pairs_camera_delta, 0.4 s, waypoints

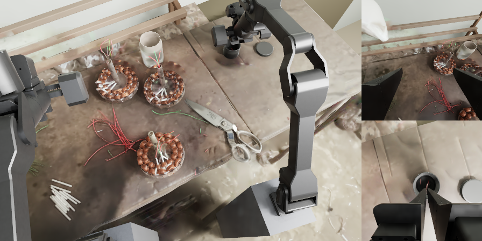R 186 -273 886, -8 7 99, 98 -18 9, 1. L -295 -72 561, -22 -41 89, 96 -25 13, 86. Camera 763, 0 -42 -91

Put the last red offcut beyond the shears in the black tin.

R: position x=-3 y=+1 z=+28 rotation rx=+0.1 ry=+0.2 rz=+0.3 grip=-1 | L: position x=+0 y=+0 z=+0 rotation rx=+0.1 ry=-0.1 rz=+0.0
